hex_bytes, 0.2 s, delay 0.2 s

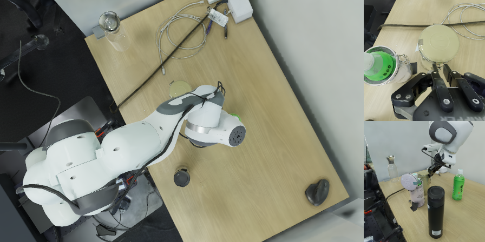R 33 1196 166, -40 82 42, 72 0 69, 19. Camera 1361, 0 100 8, 100 0 0

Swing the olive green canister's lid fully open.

88980179B7F267B800FFF
